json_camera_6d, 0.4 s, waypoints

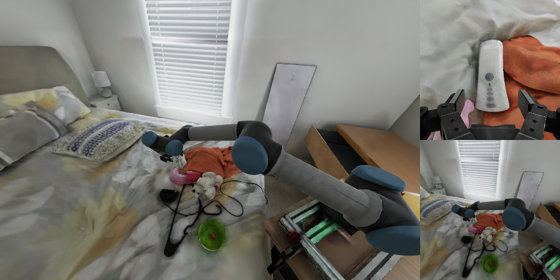R -220 115 939, 26 43 86, 87 -49 -2, 66. Camera 696, 3 -82 -57
{"arm": {"position": [-0.220, 0.115, 0.939], "rotation": [-0.419, -0.756, 0.503, 0.869, -0.494, -0.019], "gripper": 0.066}}

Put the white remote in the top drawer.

{"arm": {"position": [-0.207, 0.138, 1.006], "rotation": [-0.456, -0.761, 0.462, 0.858, -0.514, 0.000], "gripper": 0.066}}
